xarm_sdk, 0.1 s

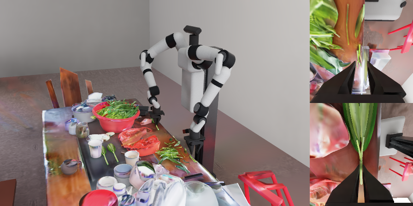R 219 -63 13, 1 0 -100, -99 12 -1, 7. L 170 427 48, -2 1 -100, -100 -2 2, 30. Camera 845 1713 860, -31 -89 -34, -94 33 0
right.set_servo_cartesian([218.9, -63.3, 12.8, -179.4, 0.1, -97.0])
right.set_gripper_position(66)
left.set_servo_cartesian([170.0, 427.1, 47.8, 179.1, 0.6, -88.7])
left.set_gripper_position(283)

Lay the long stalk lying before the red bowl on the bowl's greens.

right.set_servo_cartesian([205.3, -65.6, 33.7, -180.0, -0.3, -99.4])
right.set_gripper_position(18)
left.set_servo_cartesian([170.1, 427.2, 47.9, 179.1, 0.6, -88.7])
left.set_gripper_position(276)
